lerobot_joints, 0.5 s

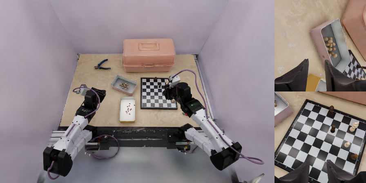R joints 25 46 41 -24 1 2, 259 -187 194, 79 34 -51, 39 -92 -1, 27. L joints -14 42 23 -11 -16 -63, 278 246 137, 87 5 -49, 42 -57 71, 27. Camera -161 12 962, 48 -1 -88, -1 -100 1
{"right_j1.pos": 24.9, "right_j2.pos": 46.3, "right_j3.pos": 41.0, "right_j4.pos": -24.3, "right_j5.pos": 1.1, "right_j6.pos": 1.6, "right_grip.pos": 30, "left_j1.pos": -14.3, "left_j2.pos": 41.9, "left_j3.pos": 23.1, "left_j4.pos": -10.6, "left_j5.pos": -15.9, "left_j6.pos": -62.6, "left_grip.pos": 30}

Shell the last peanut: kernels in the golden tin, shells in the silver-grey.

{"right_j1.pos": 24.5, "right_j2.pos": 46.5, "right_j3.pos": 38.5, "right_j4.pos": -25.0, "right_j5.pos": 0.0, "right_j6.pos": 0.0, "right_grip.pos": 31, "left_j1.pos": -14.3, "left_j2.pos": 41.9, "left_j3.pos": 23.1, "left_j4.pos": -10.6, "left_j5.pos": -15.9, "left_j6.pos": -62.6, "left_grip.pos": 31}
